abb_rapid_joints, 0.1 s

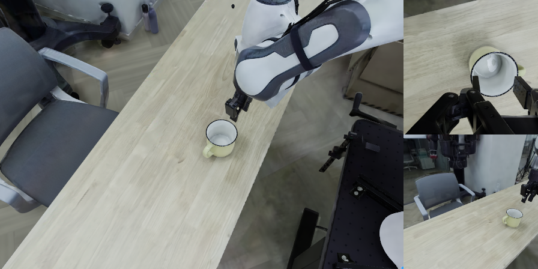R joints -8 12 -9 -136 16 148 -15, 493 -142 188, 4 10 -99, 27 96 11, 46. Camera 393 349 893, 20 -47 -86, -92 -40 0
MoveAbsJ [-8.4,11.7,-8.9,-135.7,15.9,148.1,-14.6], vmax, fine, tool0;
g_MoveTo 46.4;

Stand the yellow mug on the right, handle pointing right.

MoveAbsJ [-11.2,19.7,-7.8,-129.8,21.5,148.5,-18.4], vmax, fine, tool0;
g_MoveTo 46.6;
